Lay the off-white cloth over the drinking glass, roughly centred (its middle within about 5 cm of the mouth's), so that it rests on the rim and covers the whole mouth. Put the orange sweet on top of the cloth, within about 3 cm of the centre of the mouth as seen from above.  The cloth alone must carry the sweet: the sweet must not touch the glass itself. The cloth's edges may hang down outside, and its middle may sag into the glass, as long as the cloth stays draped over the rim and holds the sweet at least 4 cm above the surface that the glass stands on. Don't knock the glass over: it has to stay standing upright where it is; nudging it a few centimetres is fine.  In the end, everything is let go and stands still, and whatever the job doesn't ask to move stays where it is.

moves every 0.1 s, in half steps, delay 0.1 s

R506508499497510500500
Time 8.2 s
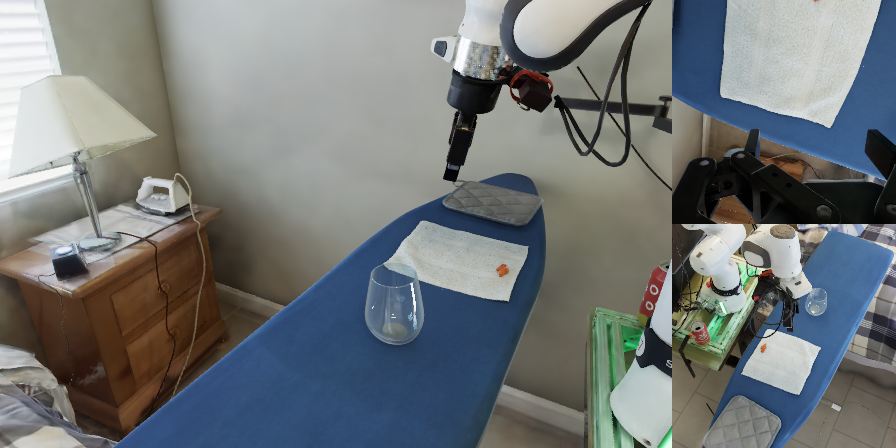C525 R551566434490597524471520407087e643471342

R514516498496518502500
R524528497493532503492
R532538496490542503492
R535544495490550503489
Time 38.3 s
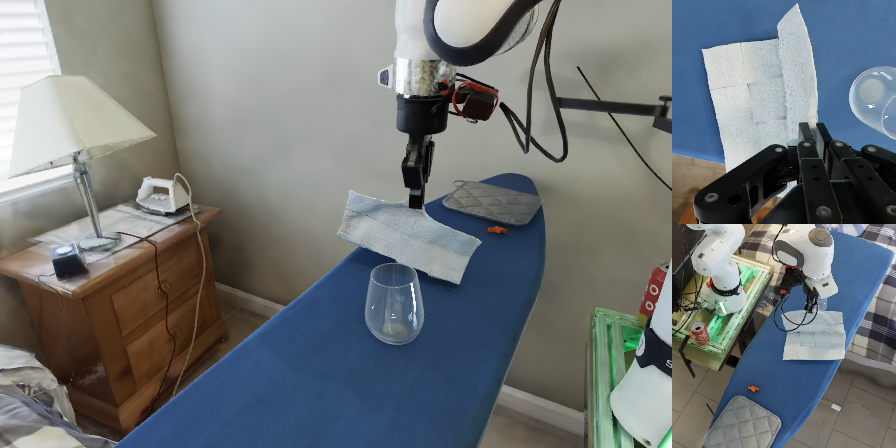C525 R533574415500600500464501407009e626465352

R502504501
hold
hold
hold
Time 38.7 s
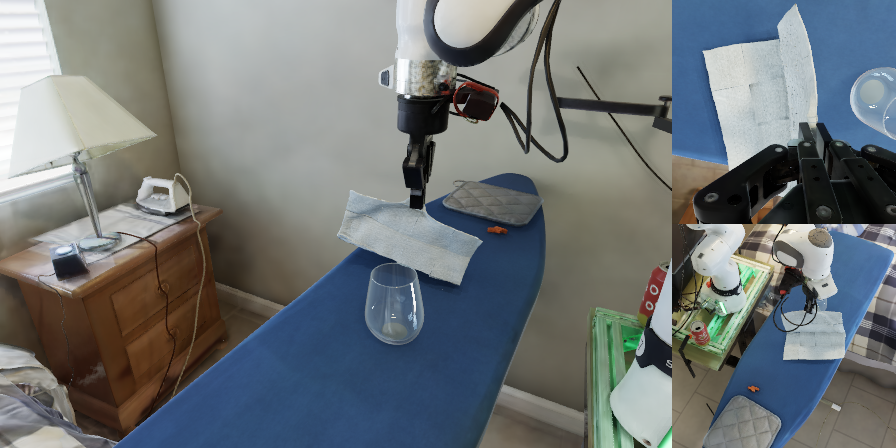C525 R534574416501600500464501407009e626465352

hold
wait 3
R486498500499498502492
R475498497499496502492
R459494496500492500492
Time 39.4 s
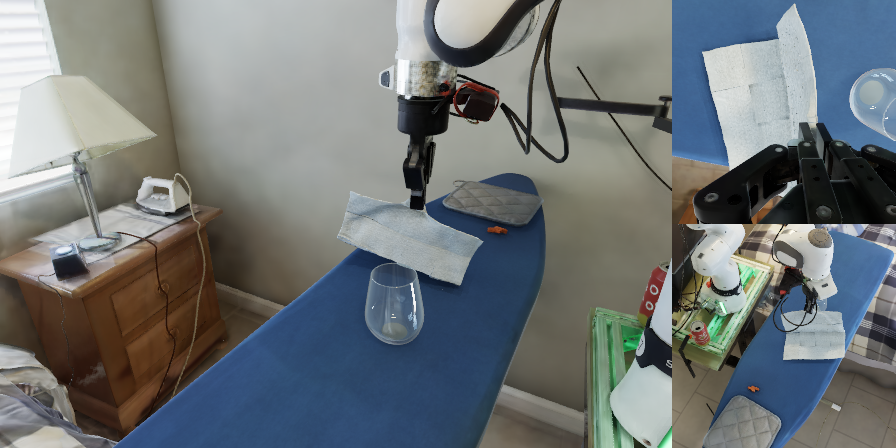C525 R534574415501600500464500407009e625465352

R446492494502490501492
R440480484502488501492
R443472477500488500492
R456462469500490500492
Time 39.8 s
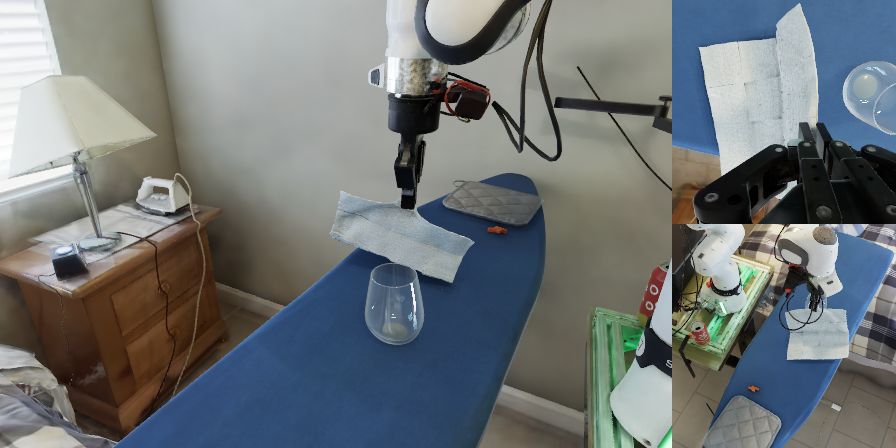C525 R529573414500600500468500405009e624465353

R471456462498490499492
R481456462500492497492
R489456463500494497492
R494464474
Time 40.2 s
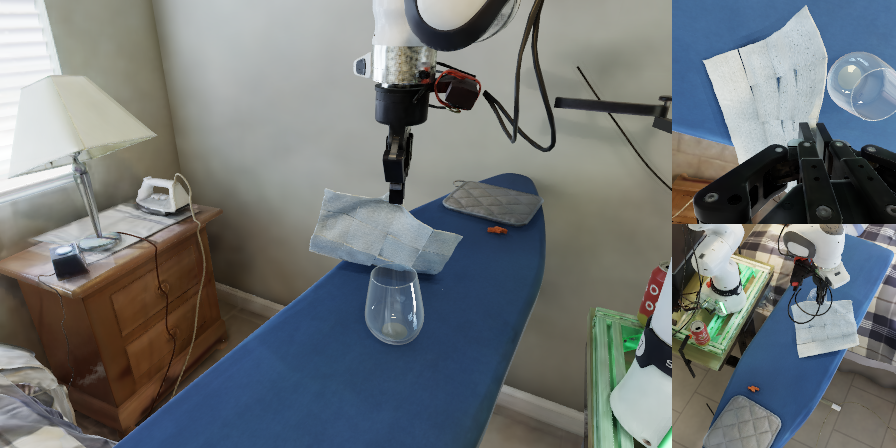C525 R524569409500600501473501404009e624465352

R498474482
R500482490
R500486493
R500488493
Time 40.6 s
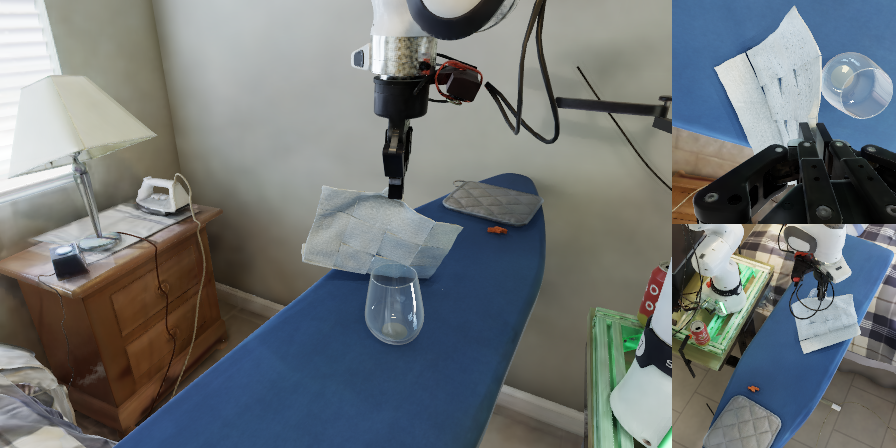C525 R524566407500600501474501403009e625465352

R500488493
R499490494
R499492494
R500496497
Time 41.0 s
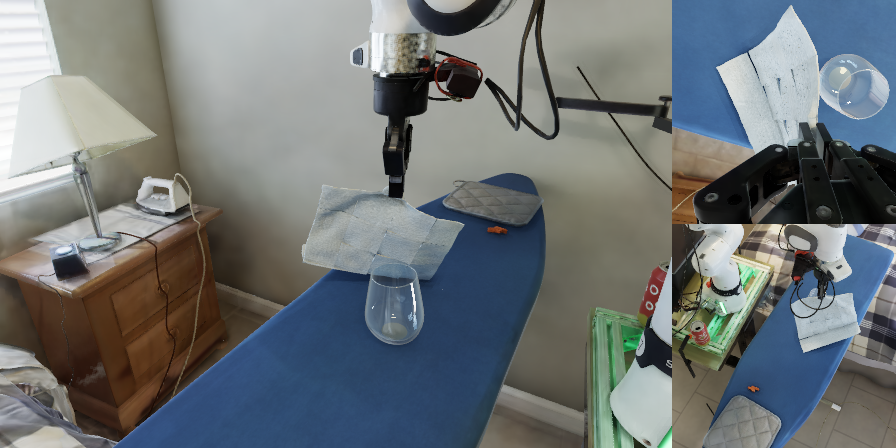C525 R524565407500600501475501403009e625465352

hold
hold
hold
hold
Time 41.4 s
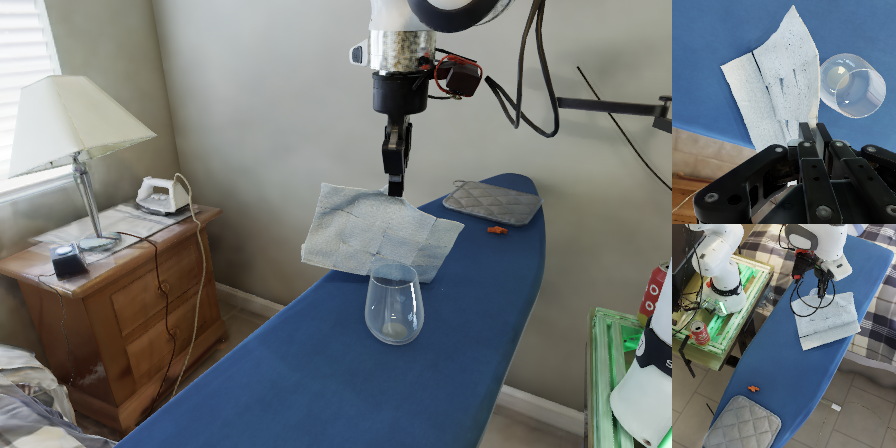C525 R524565406500600500474501403009e625465352

hold
hold
hold
hold
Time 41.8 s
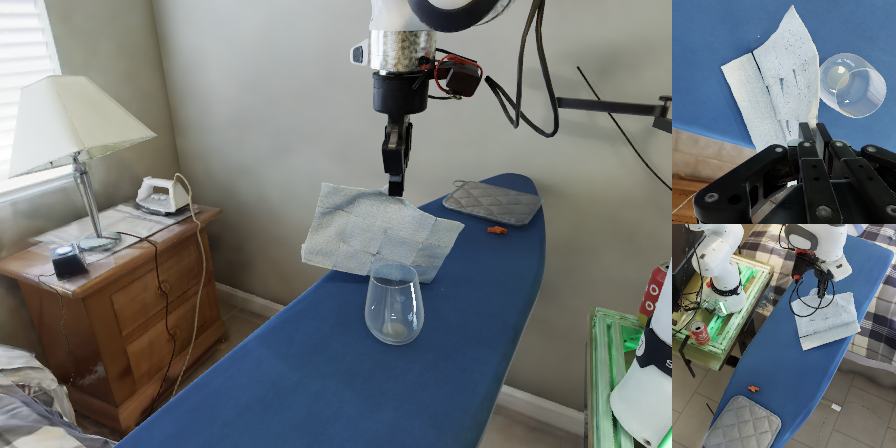C525 R524565406500600500474500404009e625465352

hold
R502496501499500494492
R503492500497500490492
R500484500495500482492
R494480501495500477492
R490478503494500474492
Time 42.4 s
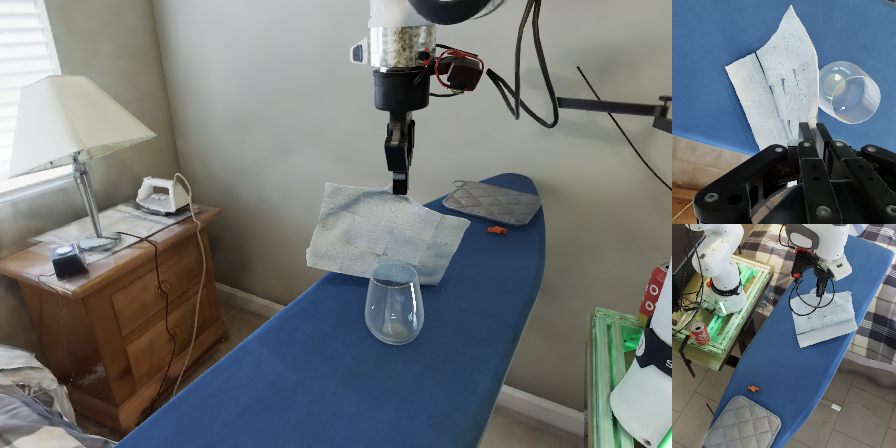C525 R525563405505600498473499404009e624465352

R487480505495498469492
R487482505496498468492
R487484505496498468492
R483486496498498472492
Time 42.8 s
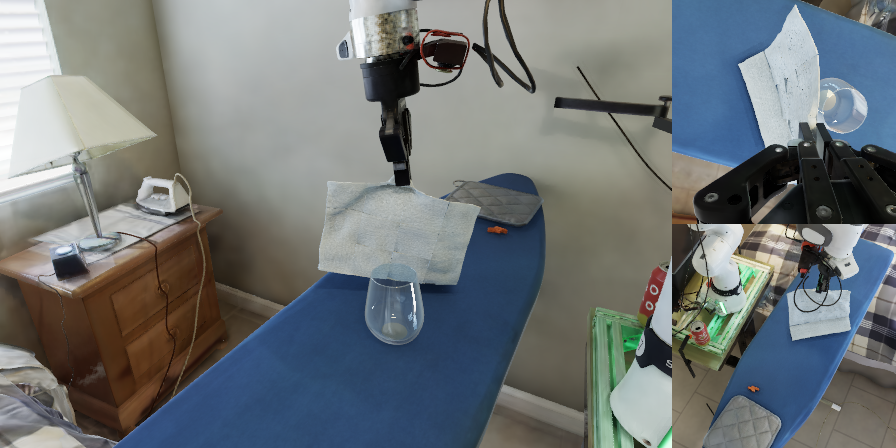C525 R526559403517598493473498404009e618464355

R482484487499498477492
R481488472502498484492
R480490459503498490492
R481494457505498493492
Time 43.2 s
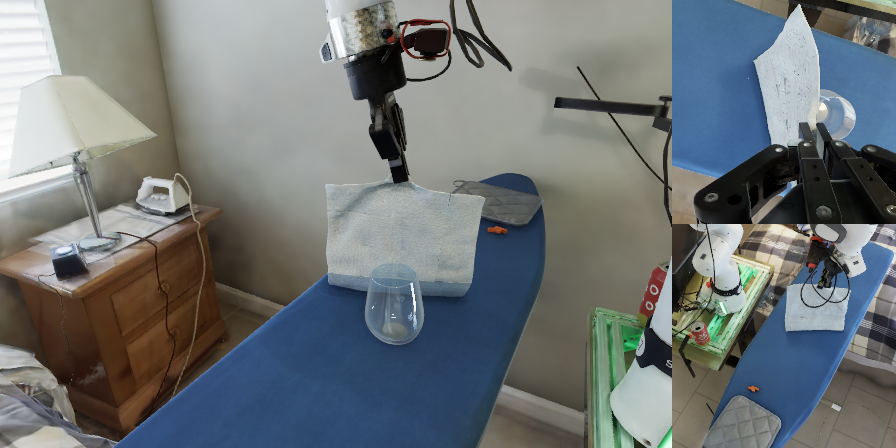C525 R524557400527596491473498404009e612464358

R484496460
R488498475
R492498487
R495498497
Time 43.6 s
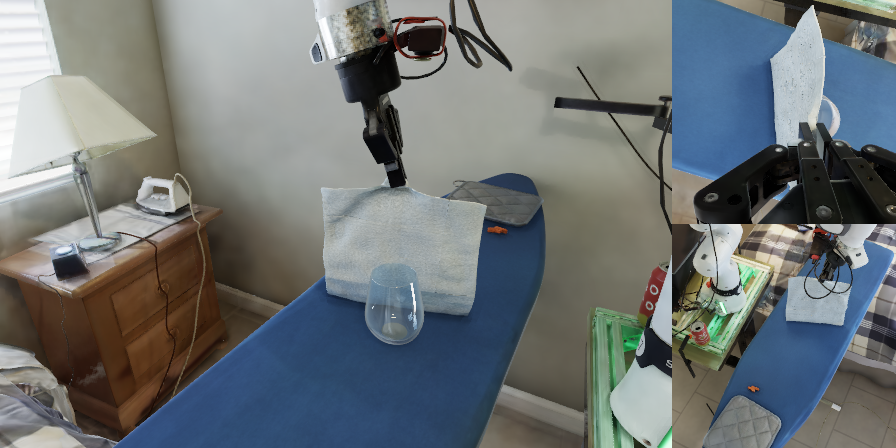C525 R523556394529595493474500403009e612464357

R496498499
R496500499
hold
hold
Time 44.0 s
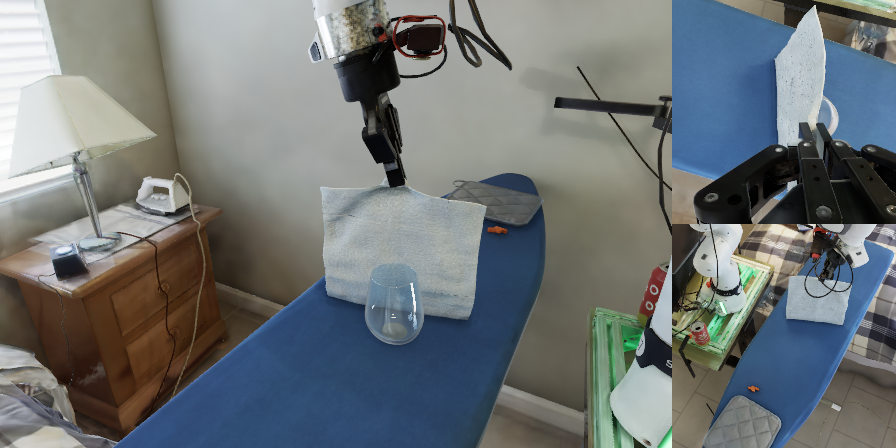C525 R523556394529595493474501403009e612464357

hold
hold
hold
hold
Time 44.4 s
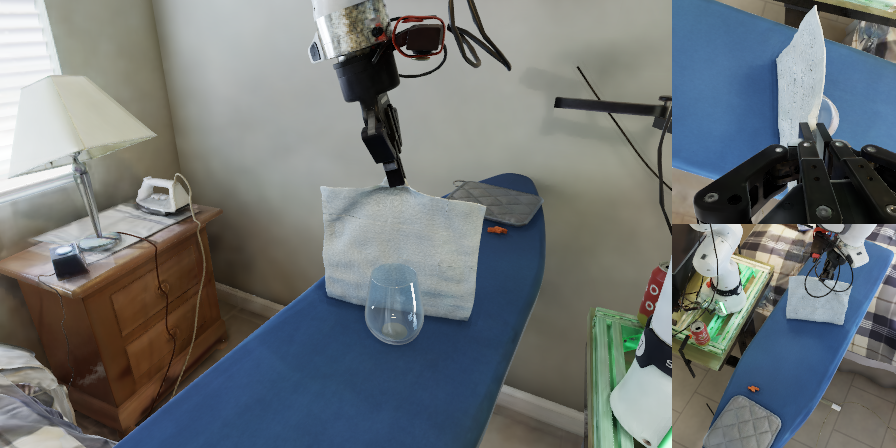C525 R522556394529595493474501403009e612464357

hold
hold
hold
hold
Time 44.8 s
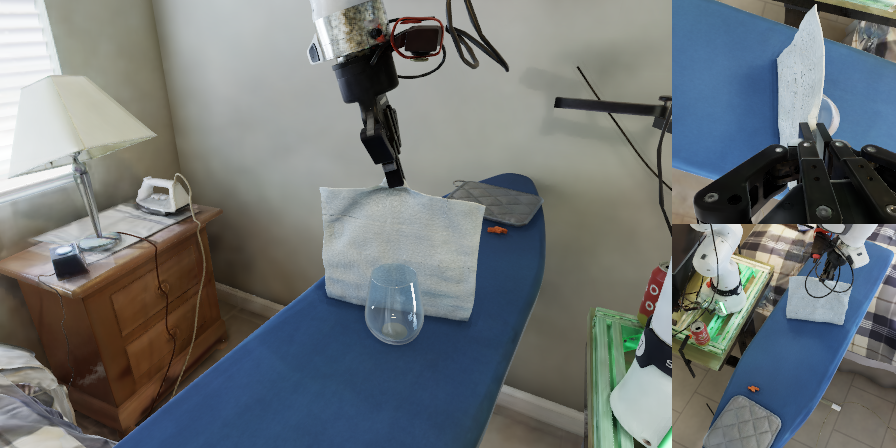C525 R522556394529595493474501403009e611464357

hold
hold
hold
hold
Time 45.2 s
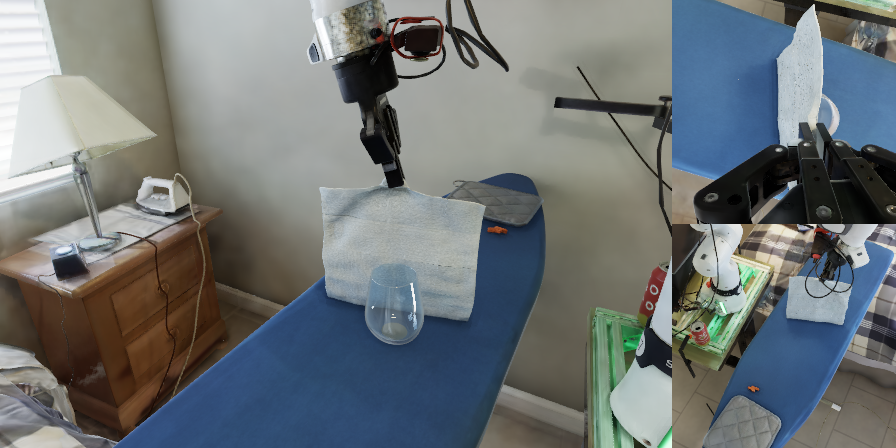C525 R522556394529595493474501404009e611464357

R497502483
R495506469
R489514446
R486520429
R486530416
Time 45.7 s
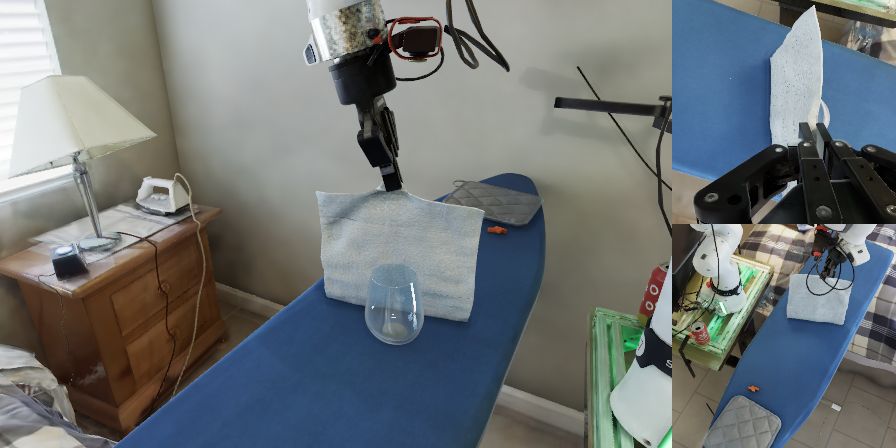C525 R521557390529595492474500403009e611464357

R485540411
R484550418
R482556428
R482564438
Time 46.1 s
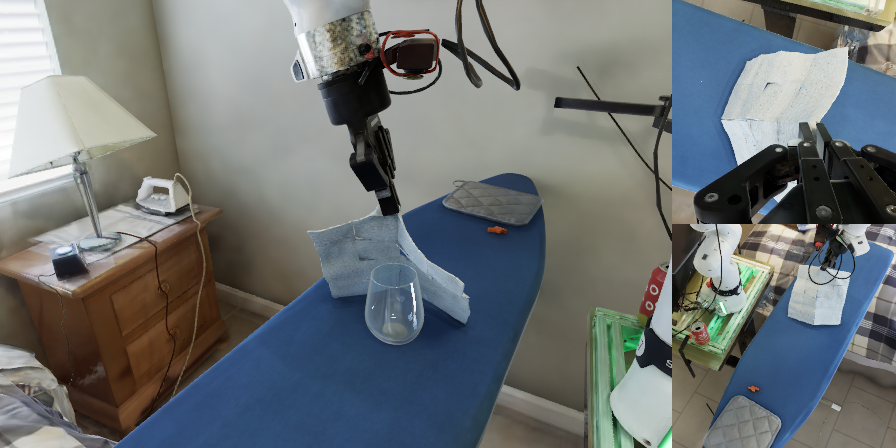C525 R518560376531595492475500403009e610464356

R483570444
R484572450
R486572454
R488570462
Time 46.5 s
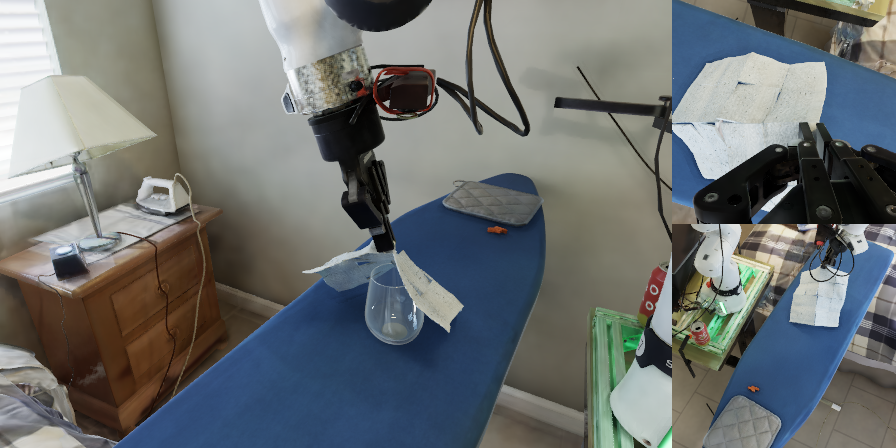C525 R516569368531595492475500403009e607464356

R490566469
R491566474
R493564475
R493562478
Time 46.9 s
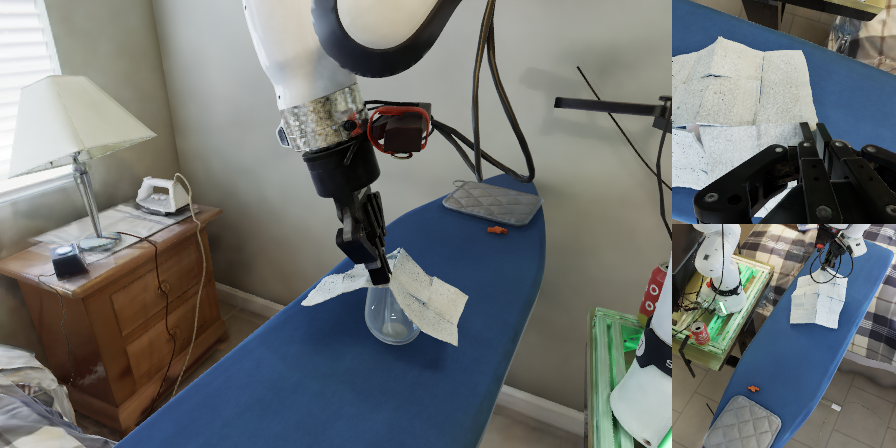C525 R515577363531595492475500403009e603465357

R495558479
R496544485
R498528489
R499518494
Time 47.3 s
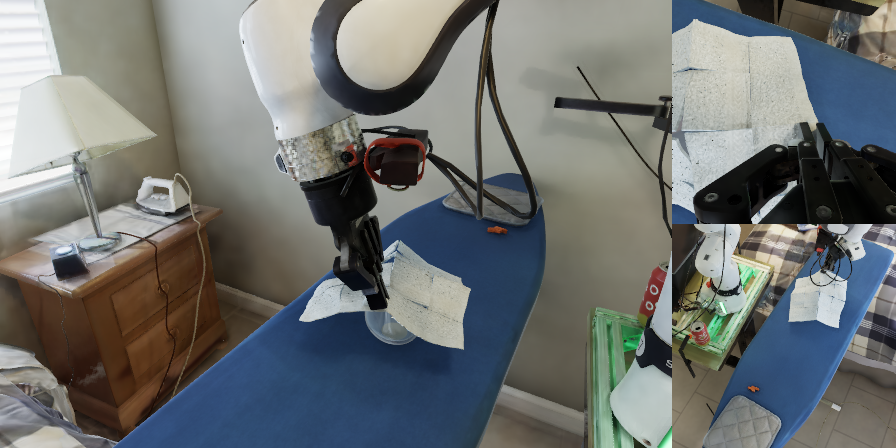C525 R514583361531595492475500403009e600465358

R500512497503502507492
R500510497503502507492
R501510496504502505492
R502508497
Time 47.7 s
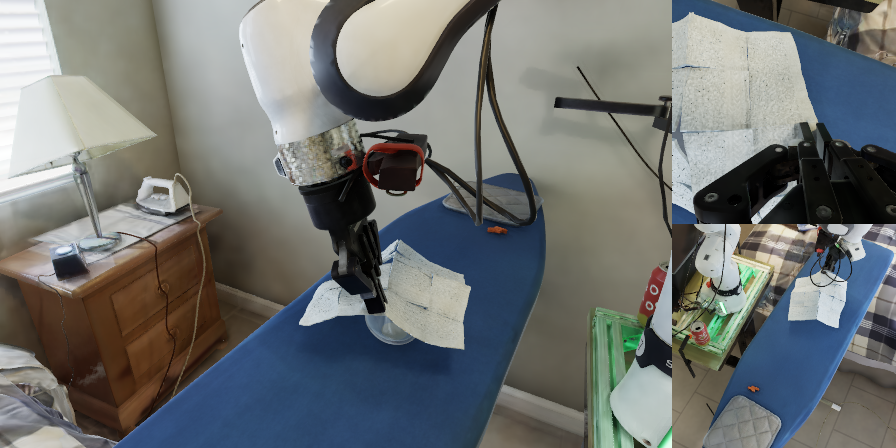C525 R514585361531595492474500403009e599465358

R504504498
R503500502
R504496505
R503494507
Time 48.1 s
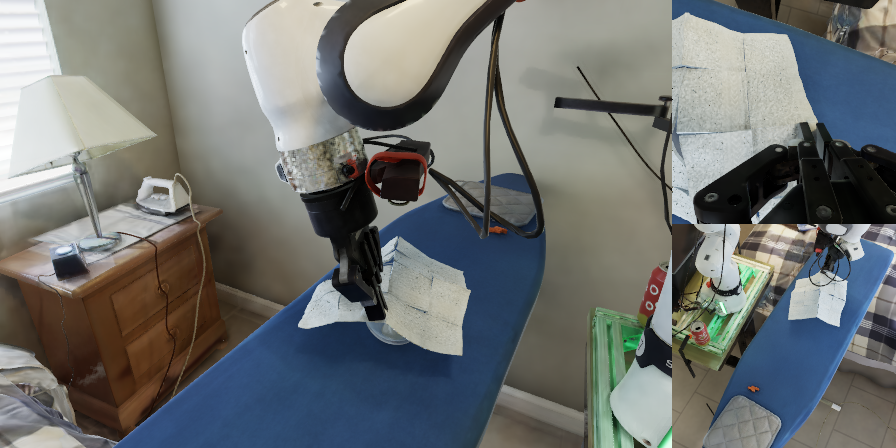C525 R514586360530595492474500404009e599465358

R503496507
R502498504
hold
hold
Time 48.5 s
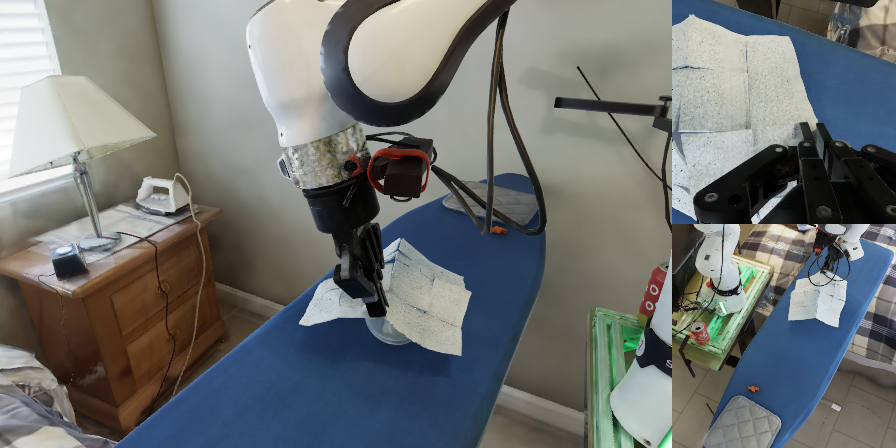C525 R514585360529595492473501404009e600465357

hold
hold
hold
hold
R500500503500498500518
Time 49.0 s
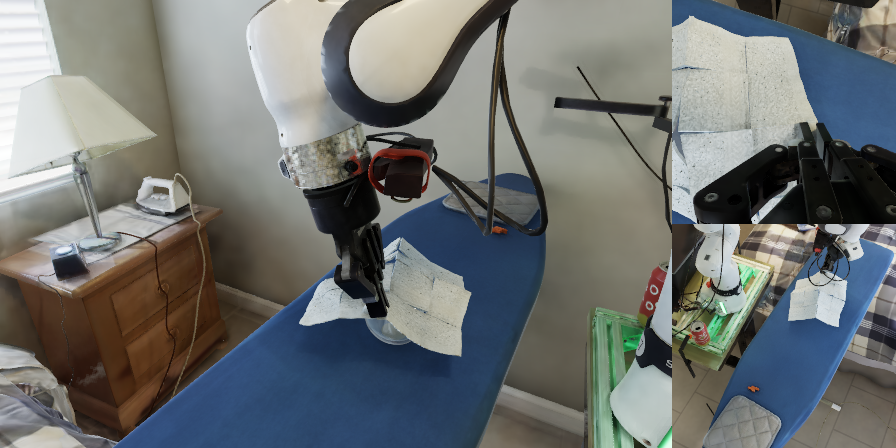C525 R514585360529595493473501404009e600465357

R500500503500498500518
R500500503500498500518
R500500503500498500508
hold
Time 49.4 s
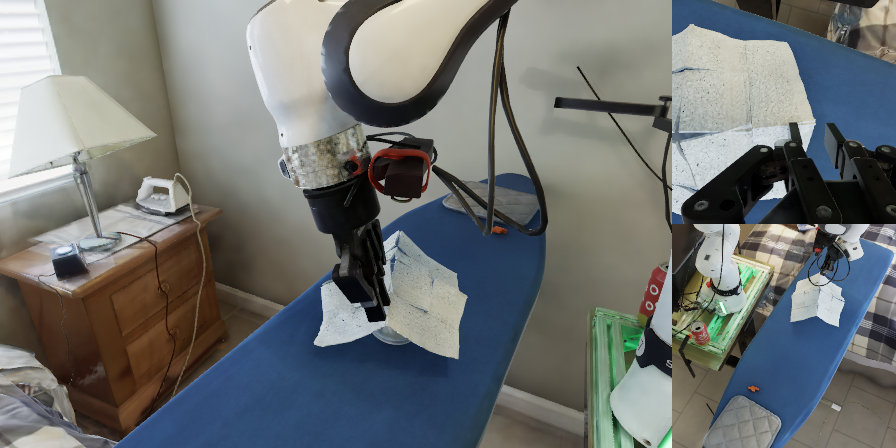C525 R514585360529595493473501404027e600465357

hold
hold
hold
hold
hold
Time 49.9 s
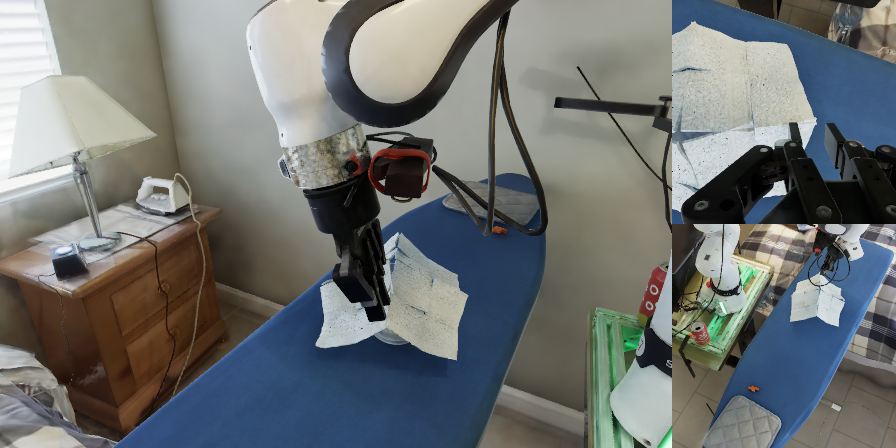C525 R514585360529595493474501404027e600465357

hold
R500472500
R500442500
R511414515
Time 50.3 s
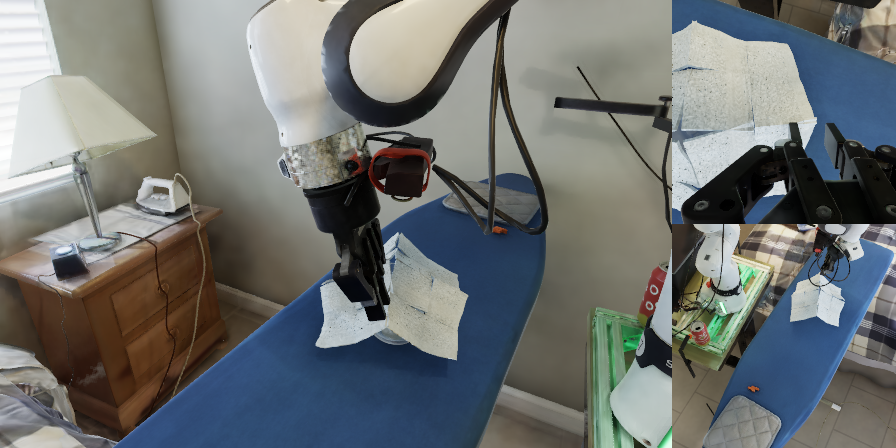C525 R514585361529595493474501403027e601465357

R524396532499502502500
R548418568499506504500
R571448597501508506500
R589480617503508507513
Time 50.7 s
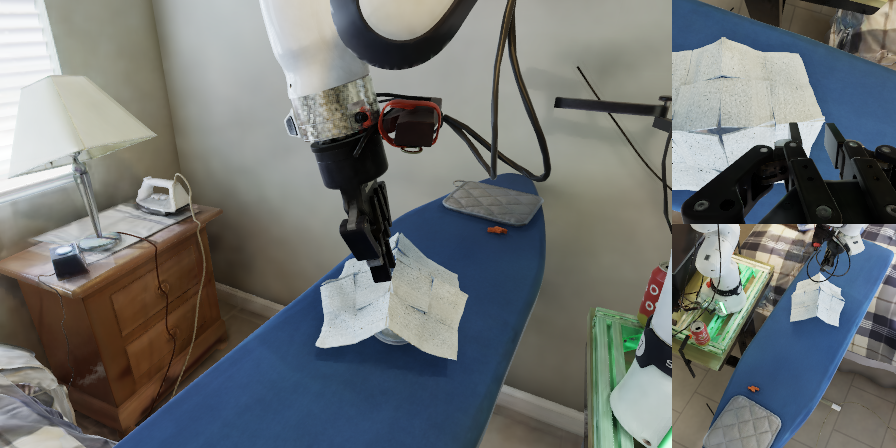C525 R517573366527596493473501404027e609464355

R602500626503508507513
R603506624504508508512
R597508623505508511500
R593512622505506513500
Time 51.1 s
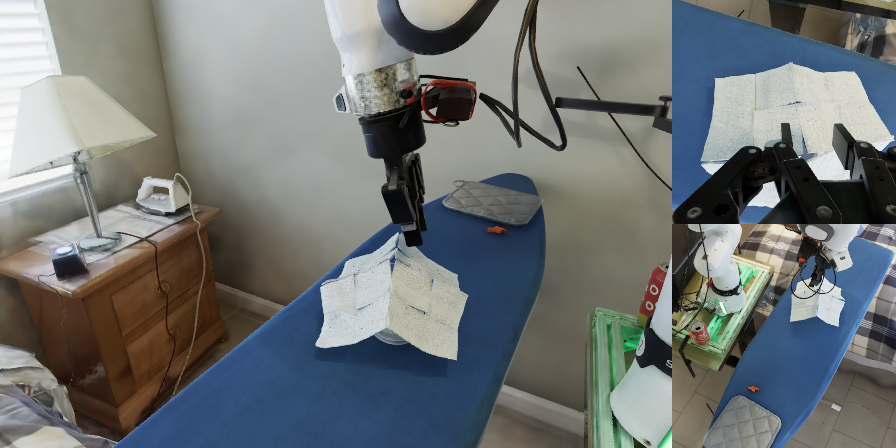C525 R530572386525597493469501405040e620464354

R591514621505506513500
R588520621505506513500
R588524621505508513500
R585532622505508513500
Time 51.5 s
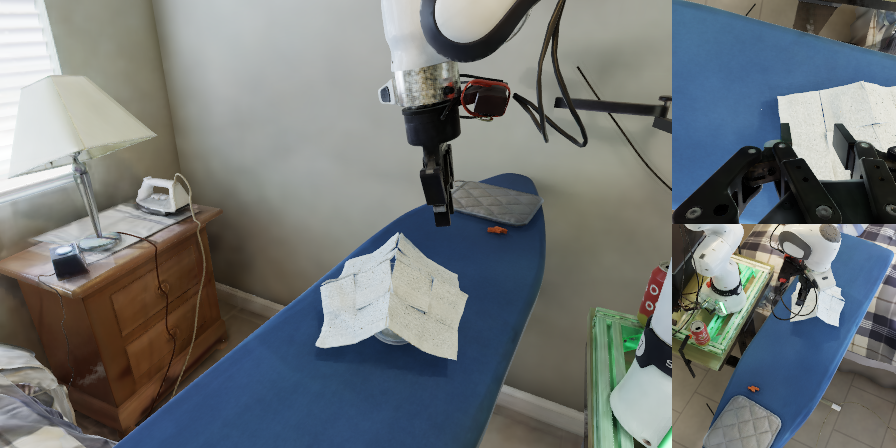C525 R544575405519598494466501406040e627465351

R584536621506508512500
R584542621506508512500
R582546619505506511500
R581550621505506511500
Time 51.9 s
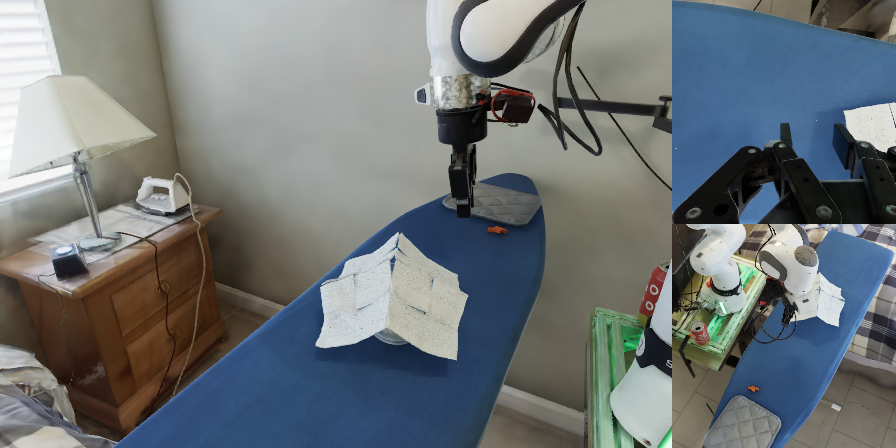C525 R557580423513599496462501407040e629466352

R579552624504508508500
R578556629504508508500
R579556631505508506500
R581556635504508505500
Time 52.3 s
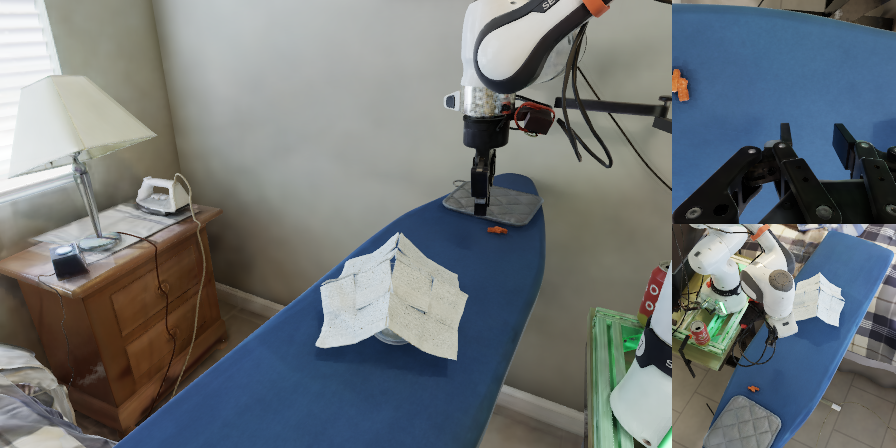C525 R570587440506600497459500409040e627465356

R582554641504508505500
R580552640504508505500
R574552638504508505500
R557546616502508504500
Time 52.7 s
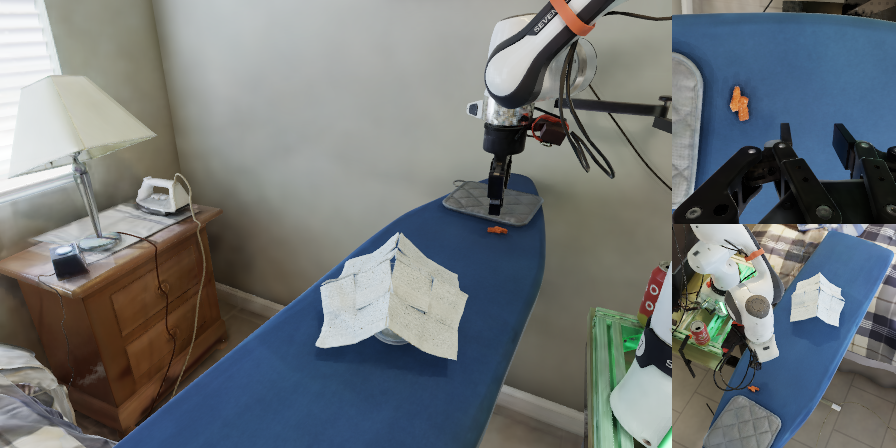C525 R583594457502600500457500410040e621465365

R544538597500506503500
R523526568
R508516547
R500508532
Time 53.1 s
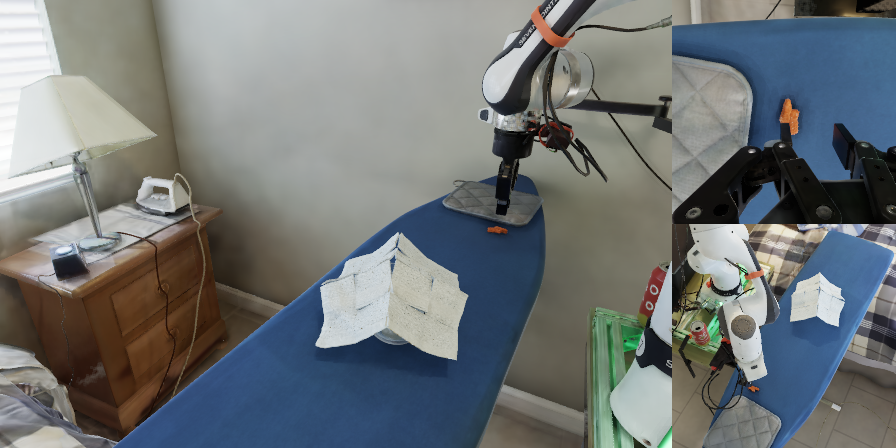C525 R590600468501600500455500411040e614466374

R497502522
R496500519
R495500518
R497502515
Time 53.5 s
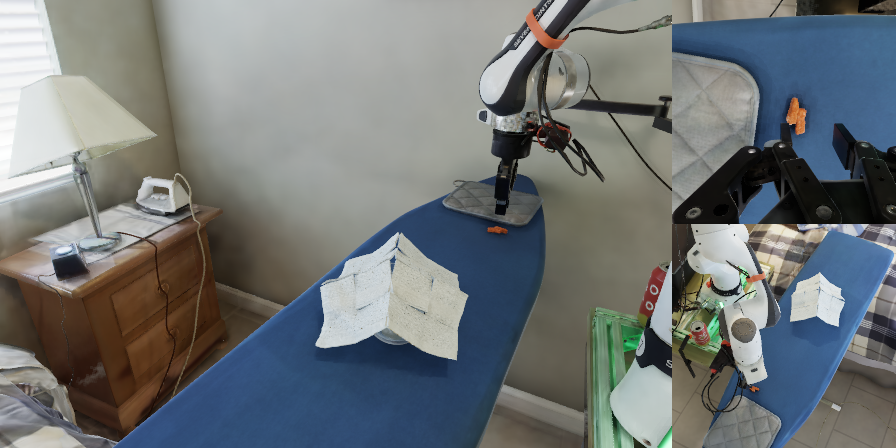C525 R590600470501600500455500411040e612466376

R499502512
R501504506
hold
hold
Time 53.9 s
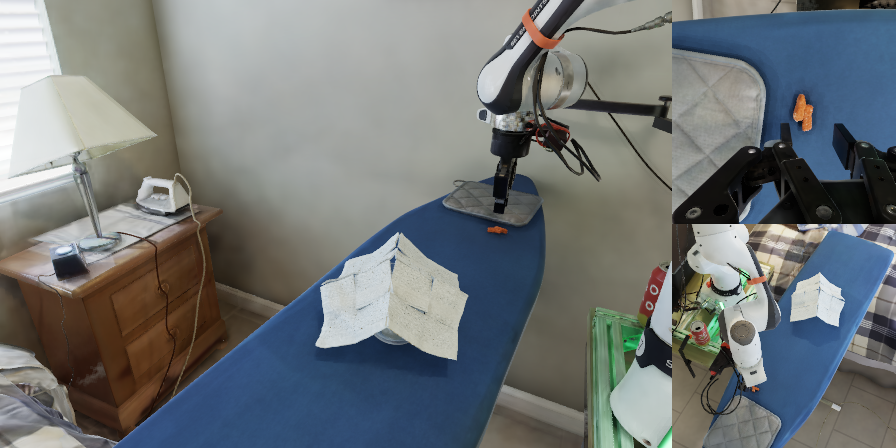C525 R590600472500600500454500411040e611466377

R497498498
R497498498
hold
hold
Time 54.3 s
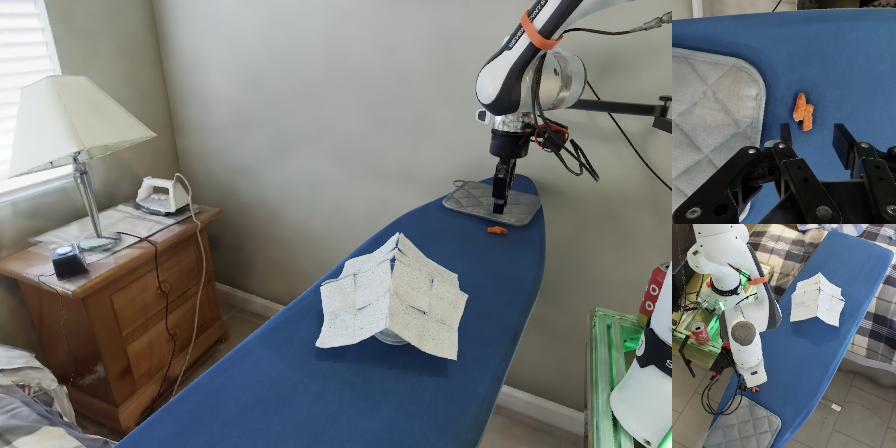C525 R590600472500600500454500411040e611466378

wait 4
R501518498
R503534500
R503546500
R506552499
R506550499
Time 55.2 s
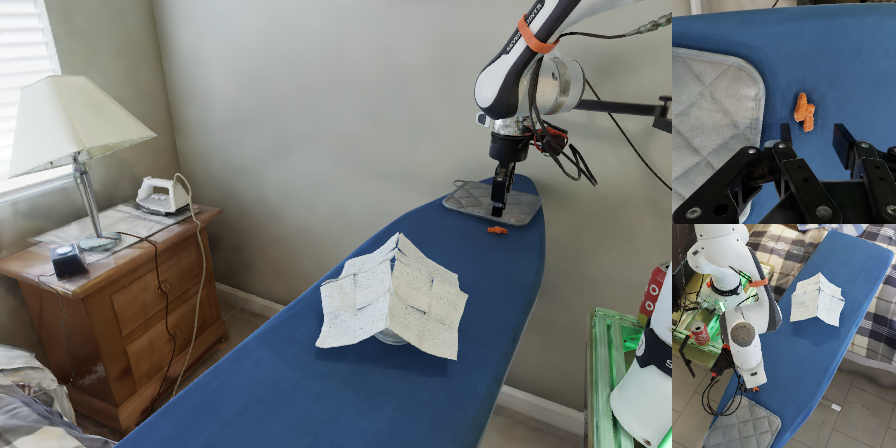C525 R589603472499600500453500412040e609467379

R504544498
R504532498
R502528497
R502524497
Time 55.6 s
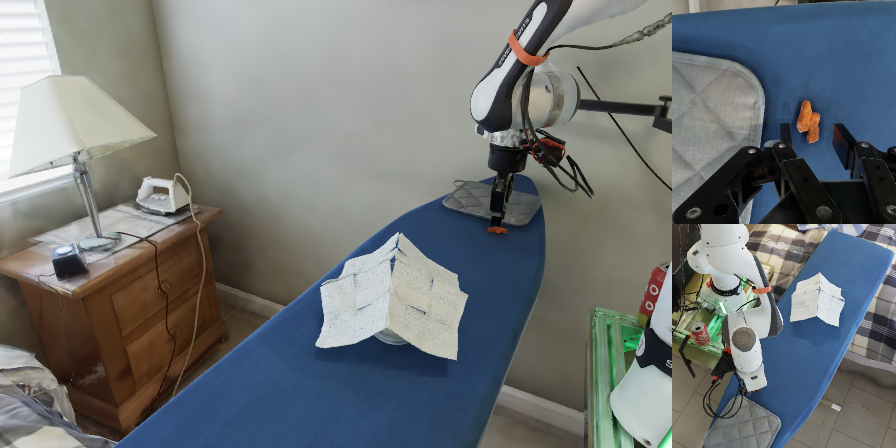C525 R590608472500600500453500412040e606468383

R502526497
R502528497
R504524498
R504518498
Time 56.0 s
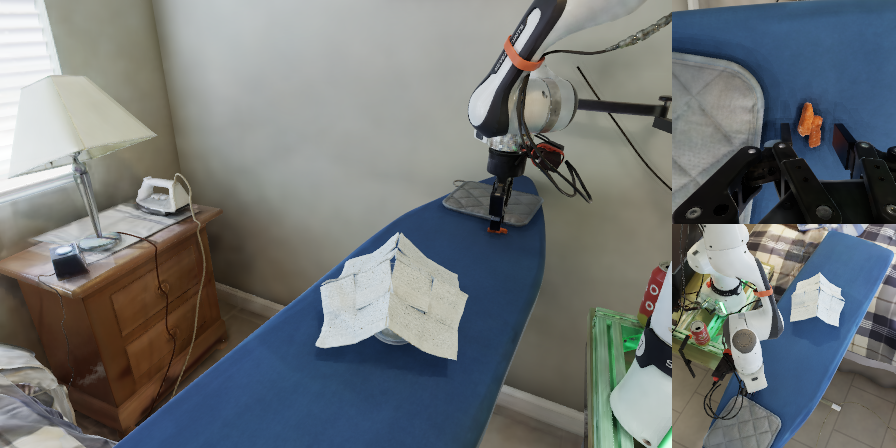C525 R590611472500600500453500412040e604469384

R504512498
R502508497
R502506497
R502506497
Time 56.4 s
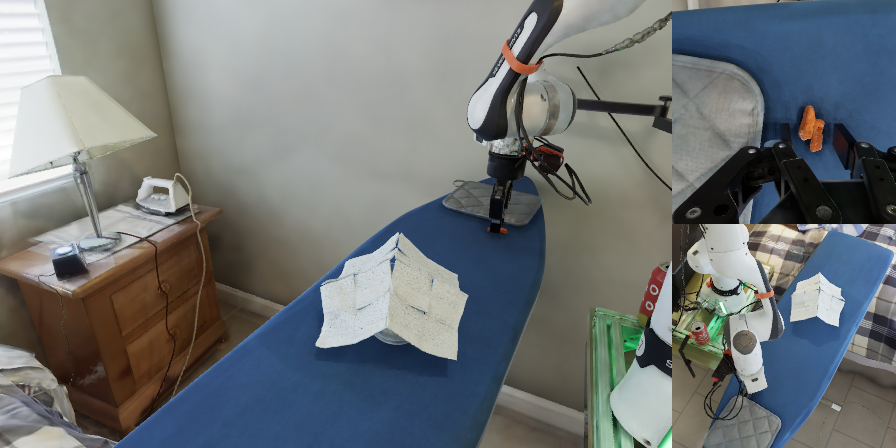C525 R590612472500600500454500411040e603469385

R502506497
R501504498
hold
hold
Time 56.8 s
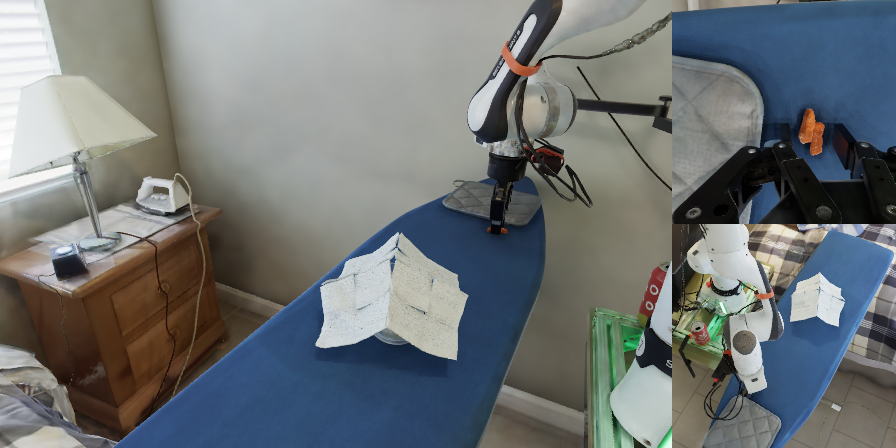C525 R590613472500600500454500411040e603469385

hold
R500498500500502500460
R500498500500502500460
R500498500500500500462
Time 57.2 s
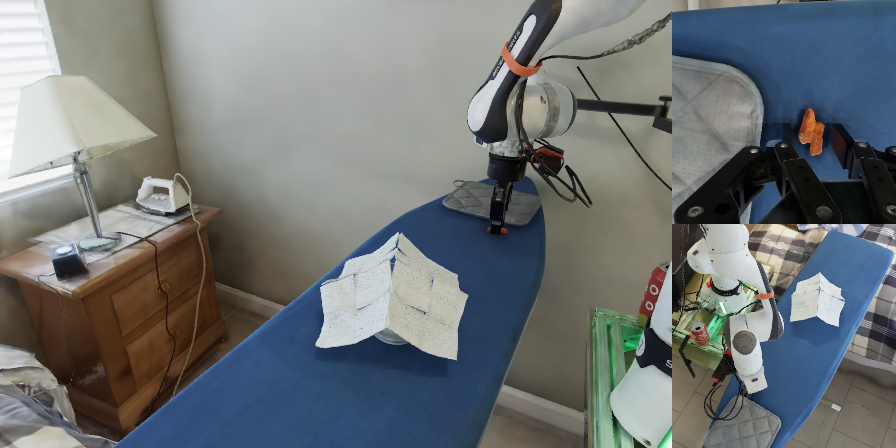C525 R590613472500600500454500411038e603469385

R498498499500500500473
R498498499500500500480
R498498499500500500481
R498498499500500500481
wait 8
R500478500
R500458500
R493426490
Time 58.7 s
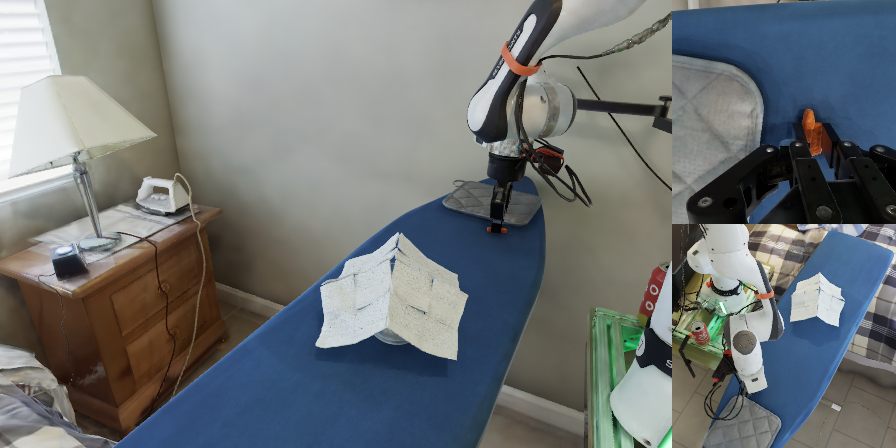C525 R590613472500600500454500411019e603469385

R487402476
R464398443
R442404412
R423418384
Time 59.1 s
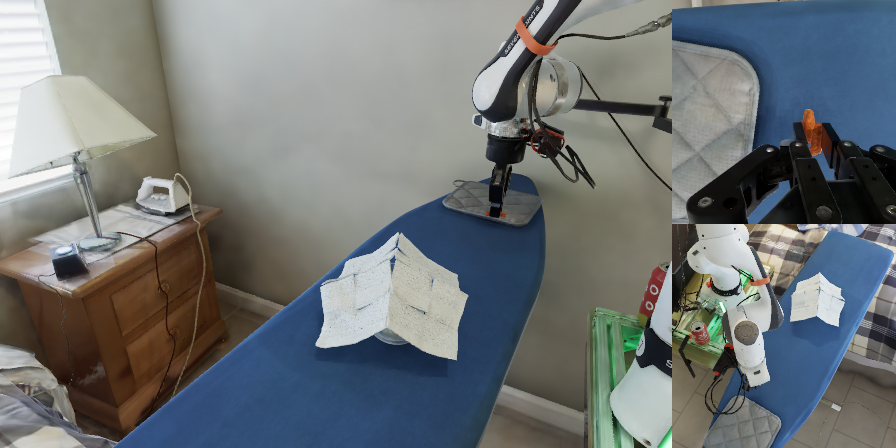C525 R586601470500600501455501411019e611466377

R414430368
R417436365
R420438367
R424438372
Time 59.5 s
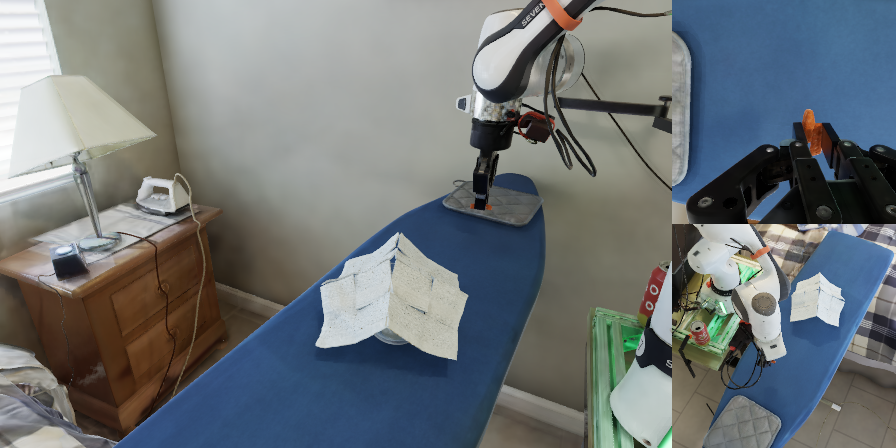C525 R572590453499600500455500411019e621465363

R425438374
R426438376
R424438375
R422442374
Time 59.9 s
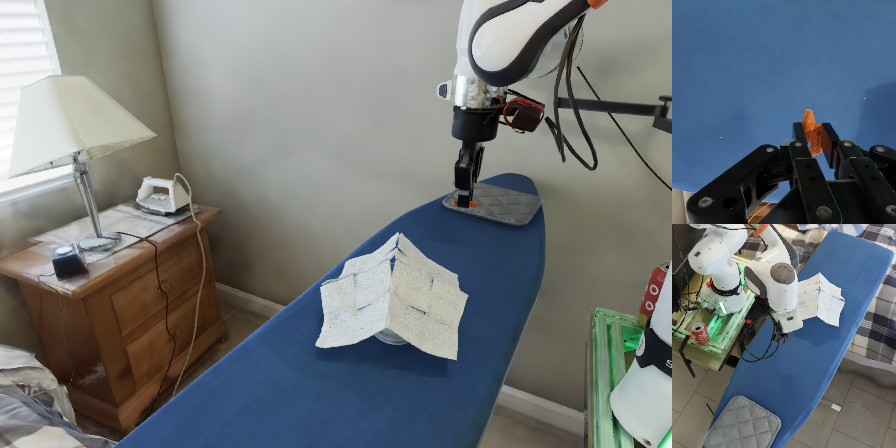C525 R558581436499600501455500410019e629466352

R419446372
R416460370
R413470370497506498490
R413484370497504498490
